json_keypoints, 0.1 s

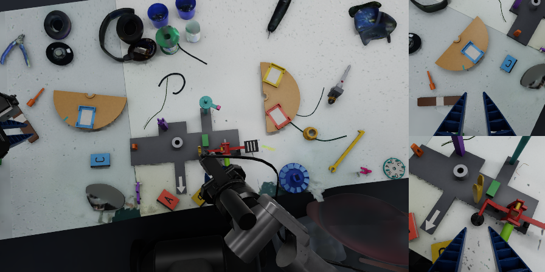R 272 -86 56, 44 25 -86, 50 -87 1, 35. L 416 364 178, 21 -35 -91, -86 -50 0, 25. Camera 241 -57 859, 17 -2 -99, -11 -99 0
{"right": {"points": [218.8, -115.8, 160.0, 257.9, -62.3, 56.2, 285.5, -109.9, 56.7]}, "left": {"points": [390.9, 406.5, 287.4, 396.2, 352.7, 177.9, 435.3, 375.5, 178.0]}}

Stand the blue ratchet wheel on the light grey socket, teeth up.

{"right": {"points": [217.4, -116.4, 160.6, 256.4, -63.7, 56.5, 283.2, -110.5, 56.8]}, "left": {"points": [390.8, 406.5, 287.4, 396.3, 352.9, 177.8, 435.1, 375.4, 177.9]}}
